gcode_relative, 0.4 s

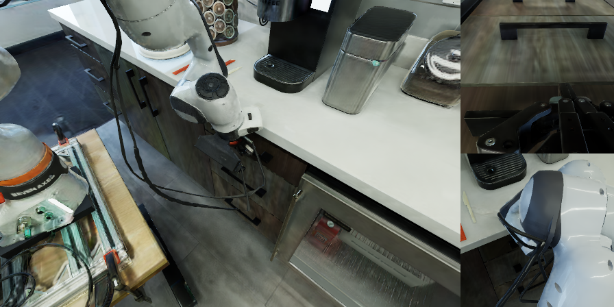R 516 -145 -138, 33 7 -94, -20 98 0, 0. Camera 190 -531 451, 38 53 -76, 80 -60 -2

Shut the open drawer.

G91 G1 X-18.0 Y-4.4 Z2.8 A0.0 B0.3 C-0.1 S19.0
